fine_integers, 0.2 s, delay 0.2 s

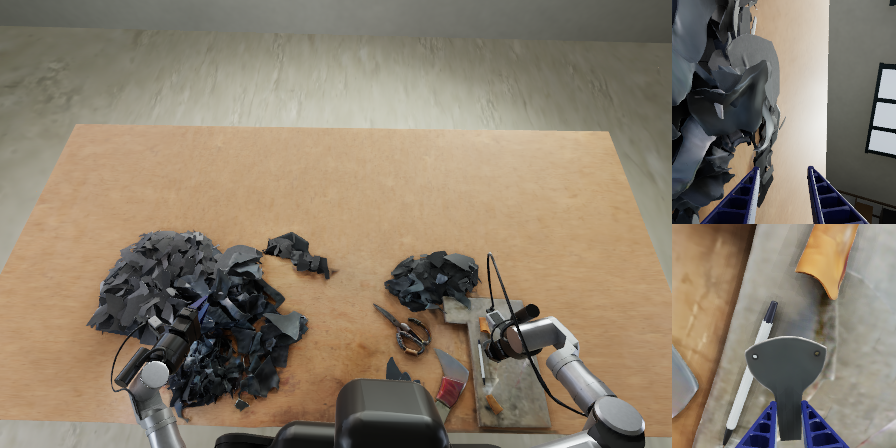R 329 -440 71, 9 4 -100, 37 -93 0, 18. L 416 466 185, 90 -16 -41, 40 -7 91, 33. Camera 64 44 1333, 49 3 -87, 5 -100 0
32916,-43954,7113,-30613,-5834,-1476,1774,41618,46592,18486,16162,13517,8808,3339

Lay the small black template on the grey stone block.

33461,-46927,5588,-30923,-4329,-1481,336,41618,46597,18493,16180,13511,8817,3394
